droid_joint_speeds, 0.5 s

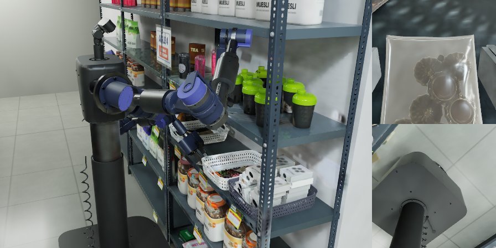R joints 65 9 -24 -110 119 122 97, 281 -543 427, -2 2 -100, -70 -72 -1, 90. L joints 65 97 -43 -87 -3 63 -16, 461 -59 21, 44 -55 -71, -78 -62 0, 55. Camera -294 -1656 876, 35 87 -34, 93 -37 0

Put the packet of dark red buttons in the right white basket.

[0.00, 0.00, 0.00, 0.00, 0.00, 0.00, 0.00, 0.00, -0.06, 0.01, 0.01, -0.21, 0.01, 0.14, -0.08, 0.85]
